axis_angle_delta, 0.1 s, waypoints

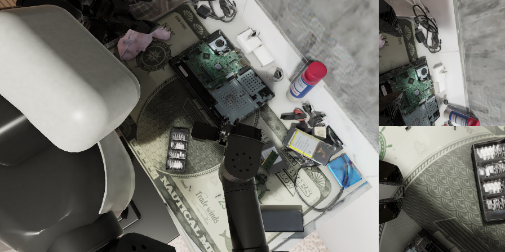R 351 -132 34, 0 -1 -100, 74 68 0, 19. L 379 335 227, 79 -22 -58, -27 -96 1, 92. Camera 148 -201 964, 15 23 -96, 84 -54 0

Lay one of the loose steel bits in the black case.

right position: -2.9 0.7 1.1; rotation: 0.20 0.14 -0.97 0.9; gripper: 1.4
